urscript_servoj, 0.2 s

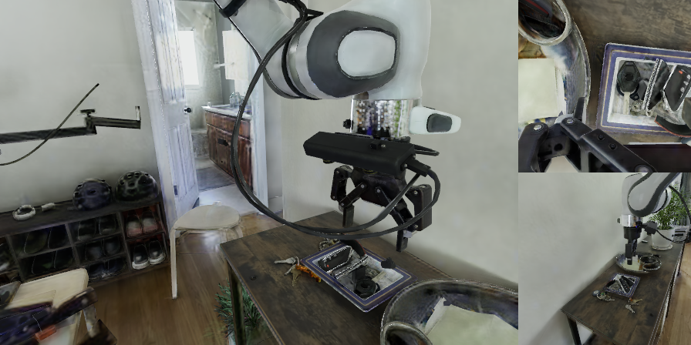R joints -11 22 3 -113 -2 136 -19, 606 -85 130, 0 0 -100, -20 98 0, 88. Camera 287 -367 376, 39 87 -31, 90 -43 -5
servoj([-0.1907, 0.3816, 0.0531, -1.9741, -0.0346, 2.3760, -0.3363])
rq_move(0)

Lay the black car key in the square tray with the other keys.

halt
